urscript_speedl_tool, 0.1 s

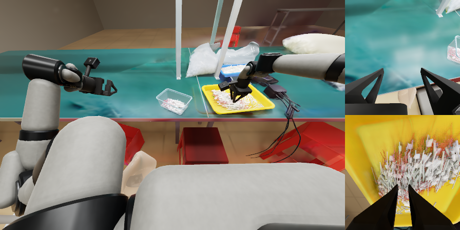R 334 388 480, 0 100 1, -5 -1 100, 22. L -323 292 453, 14 70 70, 98 0 -20, 89. Base. Camera 424, -1 72 69, 100 2 0

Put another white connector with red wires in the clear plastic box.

speedl(in_tool([0.002, -0.003, 0.015, 0.03, -0.02, 0.01]), a=5) # right
rq_move(198) # right
speedl(in_tool([0.000, 0.000, 0.000, 0.00, 0.00, 0.00]), a=5) # left
rq_move(3) # left
set_base([0.000, 0.000, 0.00])
